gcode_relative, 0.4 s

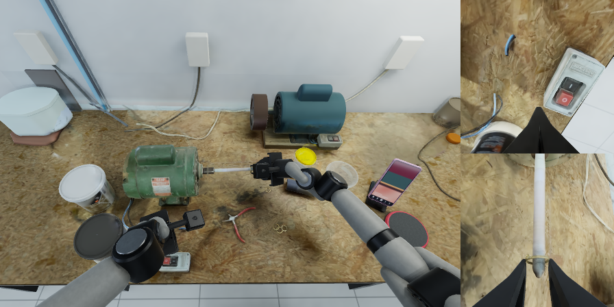R 584 34 95, 35 71 -60, 82 7 57, 20. L 346 283 112, 10 -2 -99, -93 -36 -9, 0. Camera 180 128 721, 60 -2 -80, 0 -100 2

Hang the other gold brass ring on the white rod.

T1 G91 G1 X-1.4 Y6.8 Z-1.1 A0.0 B0.0 C0.0 S13.6
